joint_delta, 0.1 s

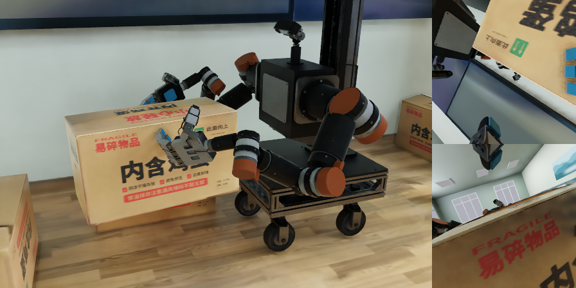R joints 151 -92 44 103 5 -88 -45, 514 -162 678, -15 98 13, -54 -19 82, 142, tips -101 -34 150, -171 -209 120, -143 -230 116, -112 -247 115. L joints -132 -64 -89 80 -77 -74 112, 547 247 678, -53 -76 37, 29 -58 -76, 141, tips -105 36 147, -155 202 129, -123 216 130, -94 233 127. Camera 938 1619 1111, -32 -88 -34, -94 34 0

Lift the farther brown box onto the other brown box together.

R512501508506505489500500t500499500i500500500m500501501r500501500 L482491506492507498497504t500500500i499501500m500501500r500500500
